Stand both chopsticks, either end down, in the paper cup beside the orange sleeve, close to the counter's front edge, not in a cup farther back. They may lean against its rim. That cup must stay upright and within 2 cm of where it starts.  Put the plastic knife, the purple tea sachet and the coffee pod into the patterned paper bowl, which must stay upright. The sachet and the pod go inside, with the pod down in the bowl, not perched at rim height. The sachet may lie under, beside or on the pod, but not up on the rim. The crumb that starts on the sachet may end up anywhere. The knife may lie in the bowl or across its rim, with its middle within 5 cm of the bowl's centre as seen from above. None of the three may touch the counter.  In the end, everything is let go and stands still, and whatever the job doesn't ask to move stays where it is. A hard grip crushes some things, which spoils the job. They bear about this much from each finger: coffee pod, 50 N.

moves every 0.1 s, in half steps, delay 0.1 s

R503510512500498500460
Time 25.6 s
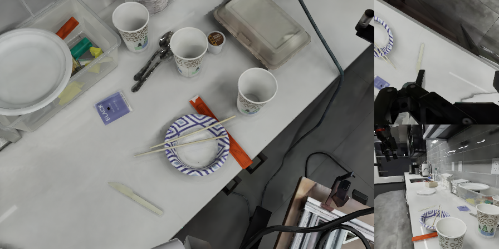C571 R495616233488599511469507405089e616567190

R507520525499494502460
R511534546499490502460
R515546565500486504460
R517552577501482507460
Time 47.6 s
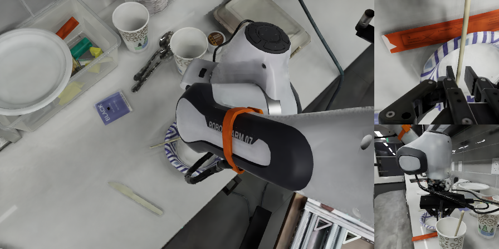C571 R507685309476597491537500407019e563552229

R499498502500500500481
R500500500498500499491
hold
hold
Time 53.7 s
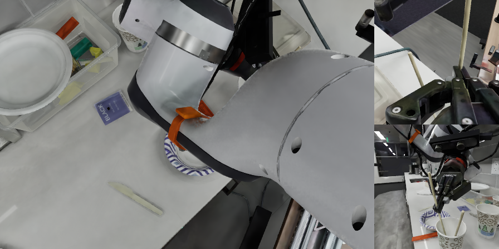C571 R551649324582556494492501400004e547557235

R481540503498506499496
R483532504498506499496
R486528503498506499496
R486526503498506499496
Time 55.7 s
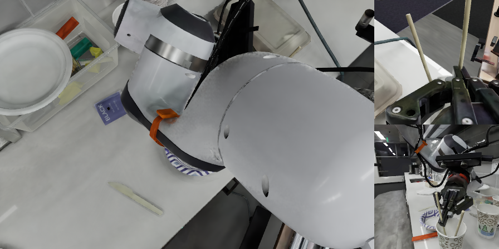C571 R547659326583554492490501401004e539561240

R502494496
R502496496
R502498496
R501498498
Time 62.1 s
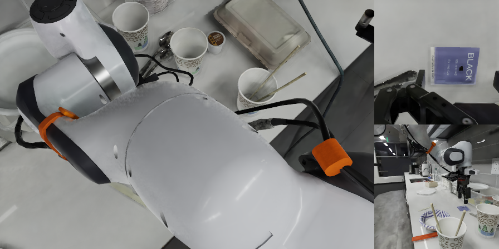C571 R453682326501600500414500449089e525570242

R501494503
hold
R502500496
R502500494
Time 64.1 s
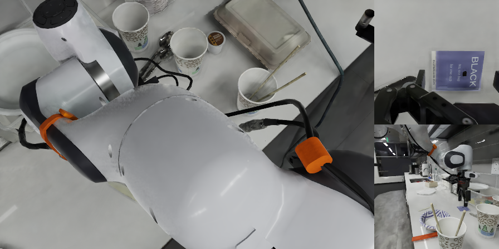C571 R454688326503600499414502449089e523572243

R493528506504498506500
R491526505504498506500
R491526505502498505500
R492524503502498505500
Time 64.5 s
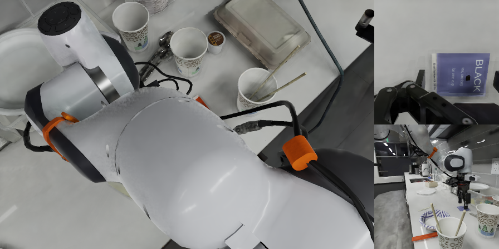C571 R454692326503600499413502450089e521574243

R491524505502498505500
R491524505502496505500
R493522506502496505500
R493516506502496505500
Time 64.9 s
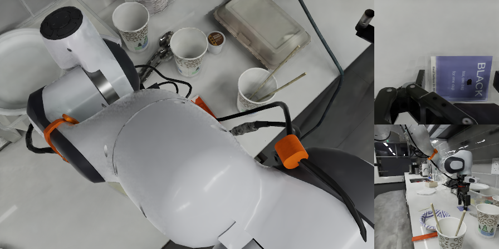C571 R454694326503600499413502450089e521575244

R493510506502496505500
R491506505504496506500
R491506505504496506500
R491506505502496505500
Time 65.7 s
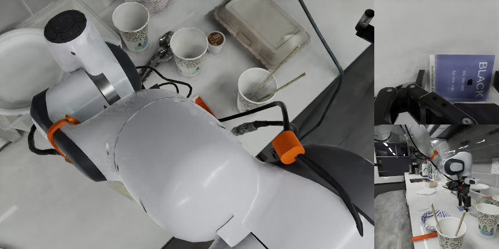C571 R453696327501600500414501449089e521575244

hold
hold
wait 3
R500498500500500500479
R500498500500500500479
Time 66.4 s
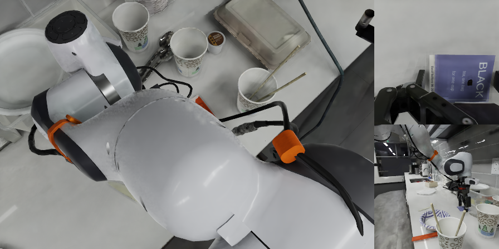C571 R453696327501600500414500449087e521575245

R500498500500500500481
R503496499500500500491
R503498497500500500491
R503496499500500500491
R503496499
R503496499
R503496499
R503496499
R503488499
R503478499
R503450499
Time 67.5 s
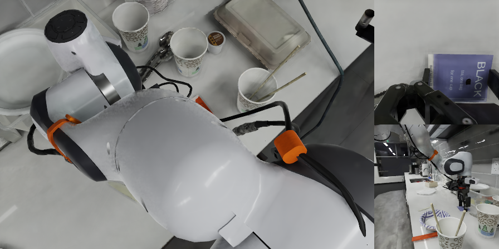C571 R453695327500600500414500449077e521574244

R503426497
R506404496
R511392494
R512418497499500493490
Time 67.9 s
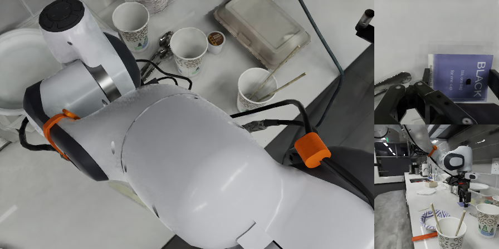C571 R452684327497600500414497448077e524571243

R512450497499502493490
R512480498500502491490
R511498500502502490490
R511502500502502490490
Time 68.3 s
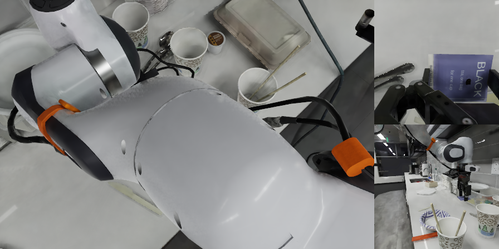C571 R452678326496600499415497448077e527568241

R511502500501502492490
R506502501501504494490
R504500502500504496490
R500500504
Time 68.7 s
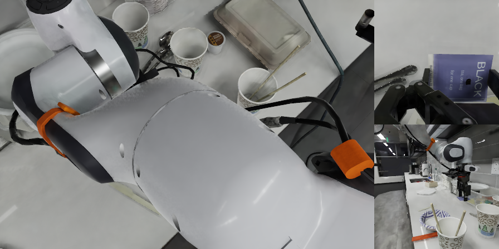C571 R453678326499600500414499448077e527568241

R498500506
R498500506
R496500505
R497502503
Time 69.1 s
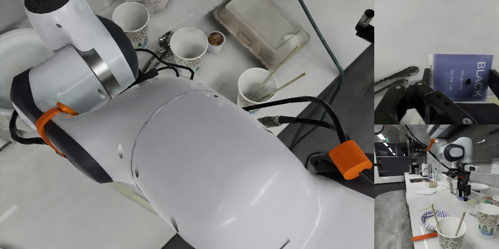C571 R453678326500600500414500449077e526569241

hold
hold
hold
hold
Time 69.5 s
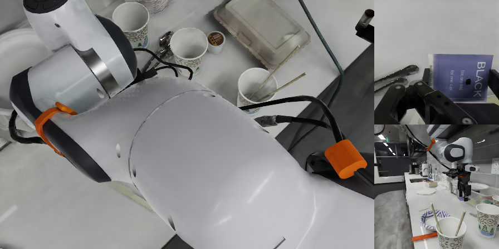C571 R453678327500600500414500449077e526569241

hold
R517498492
R531498483
R557498470
R578496455
R593492447
R598488440
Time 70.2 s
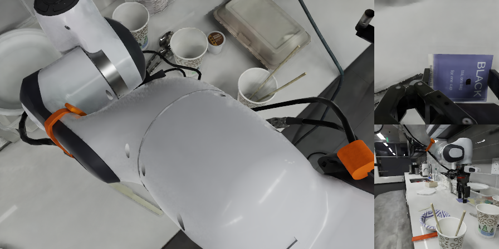C571 R461679325503600499413502450077e530566240

R598488434502496505490
R597490431504496506490
R596492430503496508490
R596492430503496508490
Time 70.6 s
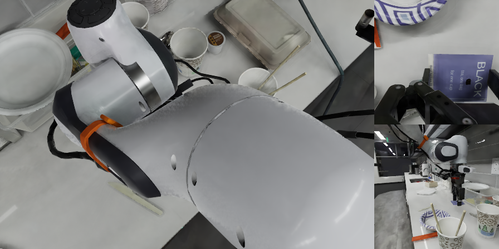C571 R474678318504600499414503450077e539560235

R596492430503498508490
R595492432503498508490
R593492431503498508490
R590492432503498508490
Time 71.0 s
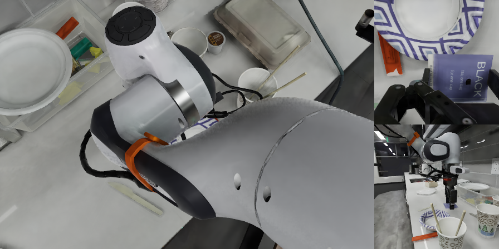C571 R488678312504600498414503450077e550554230

R590494432503498508490
R589496436504498511490
R564496447504498511490
R547516457504498511490
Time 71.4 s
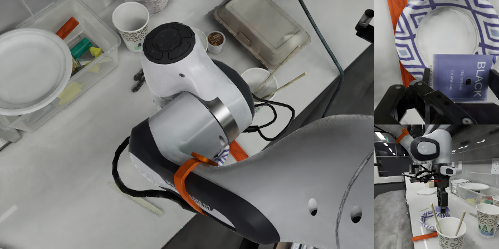C571 R501678305504600498414503449077e560551226

R533530464505498509490
R525542472503498508490
R518534477504498506490
R513532486504498506490
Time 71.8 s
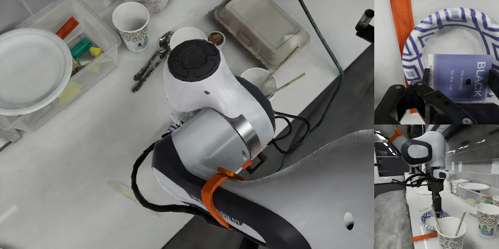C571 R505682301503600498414501450077e564551224

R506528492504498506490
R503530497504498506490
R502530496504498506490
R501524498504498506490
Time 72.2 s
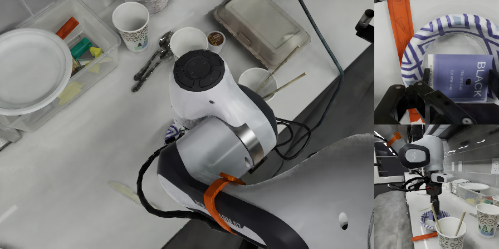C571 R506685301503600499414502450077e563551225

R500524496502498505490
R500524496502498505490
R497526497502498505490
R497524497501498507490
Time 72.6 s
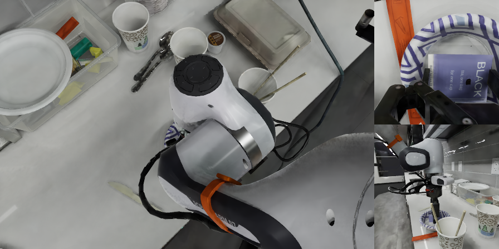C571 R506688301503600499414503450077e561551226

R498520495501498507490
R496514494501496507490
R496510494501496507490
R496506494501496507490
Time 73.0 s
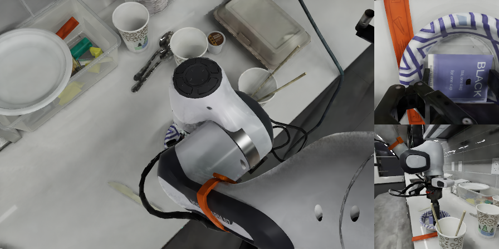C571 R506689301504600499413503450077e560551227

R496506494501496507490
R499506493501496507490
R501504494
R502500496
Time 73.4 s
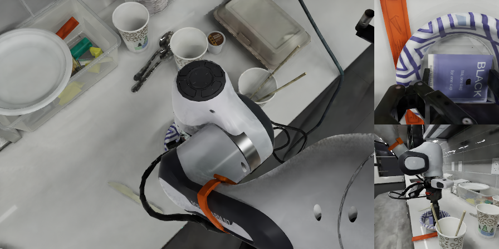C571 R505691300501600500414501449077e560551227

R501496498
R500494500
R500494500
R501494498
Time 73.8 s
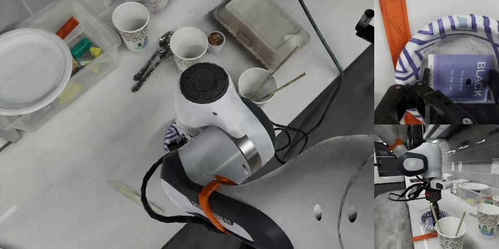C571 R506691300500600500414500449077e560551227

R501496498
hold
hold
hold
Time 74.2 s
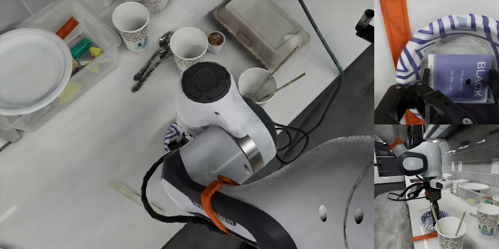C571 R506690300500600500414500449077e561551226

hold
hold
R500500500501500498514
R500500500501500498509
R500500500501500498509
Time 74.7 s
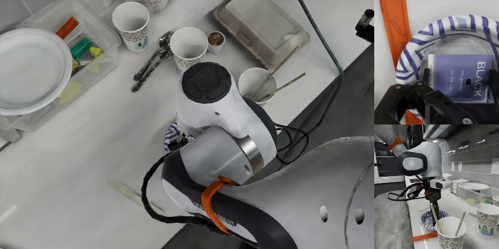C571 R506690300500600500414500449084e561551226

hold
hold
hold
hold
hold
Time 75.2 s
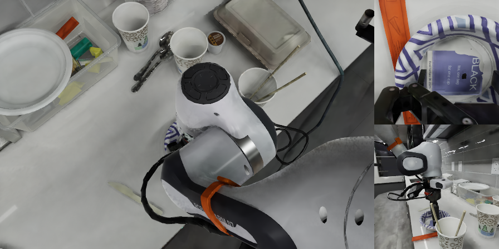C571 R505690300500600500414500448085e561551226

hold
hold
R500484500498500499500
R500468500498496499500
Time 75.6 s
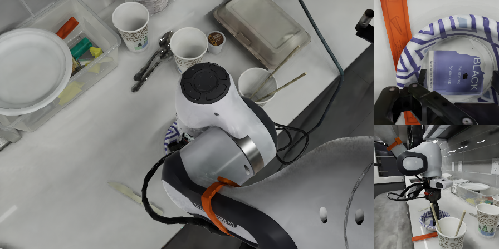C571 R506690300500600500414500448085e562551226

R500440500498492499500
R499416502500488500500
R500402509499480502485
R502396516501474503485
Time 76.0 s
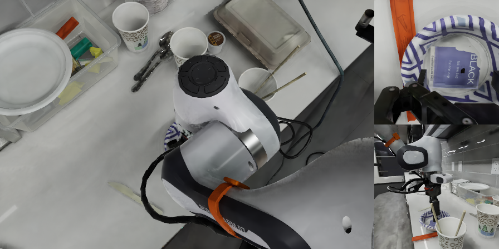C571 R506682301501600501417501444083e566550223

R508406532500462504487
R511418546502454505500
R516436559502446505500
R517450566501444503500
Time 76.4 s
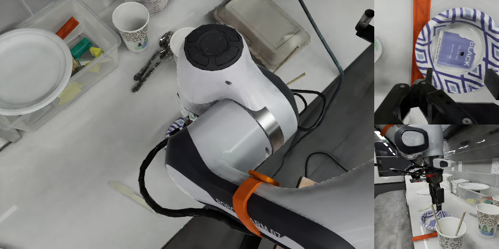C571 R507668306498600503429500430070e573550220

R517458571501442503500
R515460572501440503500
R509464574500440504500
R504468576498440506500
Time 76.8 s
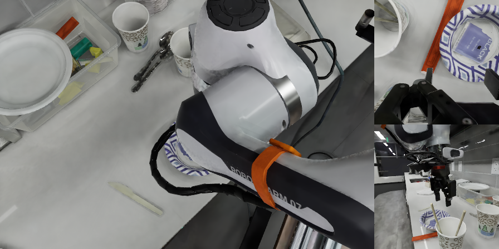C571 R511661316496600505451502413070e575550221

R501472579498442506500
R498476584498442506500
R499480589498440506500
R499482593498440506500
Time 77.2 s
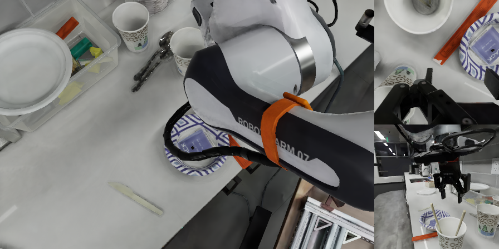C571 R514656326491600503476501403070e572550224

R498486600499440506500
R499490604499440506500
R499494608499442506500
R500498611500442504500
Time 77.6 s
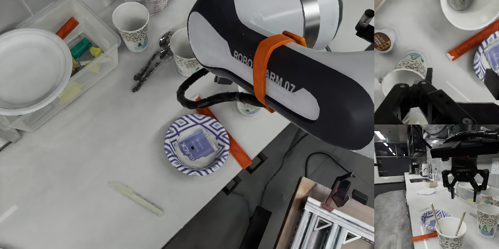C571 R517653338486599500503500400070e564552230

R500502616498444504500
R500506616498444504500
R499512617498446504500
R497516618499446506500
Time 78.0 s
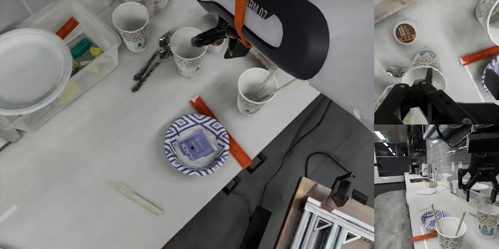C571 R520652351484599495527500404070e553557240

R492530614498446506500
R487542610498448506500
R479564593498452506500
R473578578498460506500
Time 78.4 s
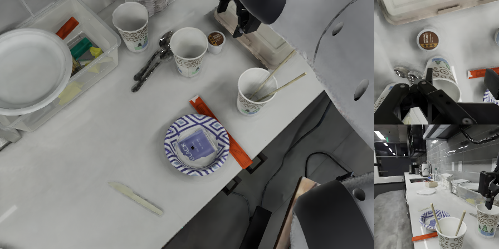C571 R523656364484598490548499412070e546565253

R469568556500470504500
R466562538500478504500
R465550526502482505500
R463542519502484505500
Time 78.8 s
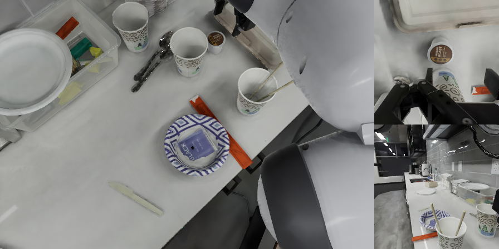C571 R522666368486598487556497417070e543573261

R466538518504488506500
R470532520504490506500
R472530520506490507500
R473528521506492507500
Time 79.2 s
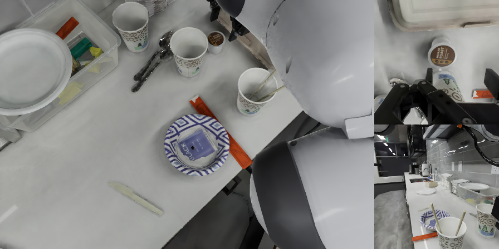C571 R521670368486598485558496419070e542574262

R473528521506492507500
R474530519506492507500
R474532519506492507500
R474528519506492507500
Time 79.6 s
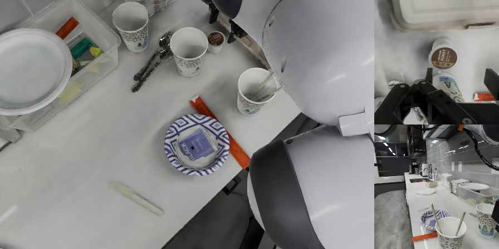C571 R520673368486598485559496419070e541575263

R475522517506492507500
R475516517506492507500
R475512517506494507500
R477512518506494507500
